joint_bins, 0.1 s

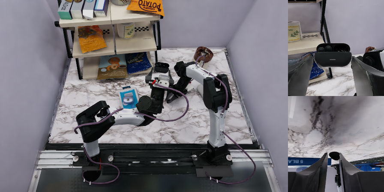R joints 17 126 94 -66 -18 70, 331 -113 27, -22 27 -94, -82 -58 3, 21. L joints -63 102 56 81 -47 27, 328 -35 312, 91 -16 38, -18 -98 -1, 69. Camera -184 54 959, 50 -1 -86, -1 -100 1

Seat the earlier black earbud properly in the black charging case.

131 118 119 134 141 129 38 128 128 128 128 128 128 69
